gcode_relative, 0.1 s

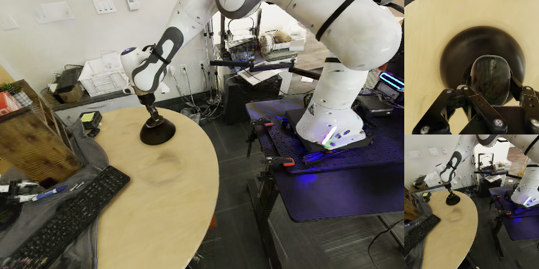R 666 -275 85, -3 1 -100, -45 89 2, 62. Camera 428 460 661, 1 -71 -70, -99 8 -10

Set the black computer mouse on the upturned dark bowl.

G91 G1 X-0.3 Y-0.3 Z0.1 A0.0 B0.0 C0.0 S21.8
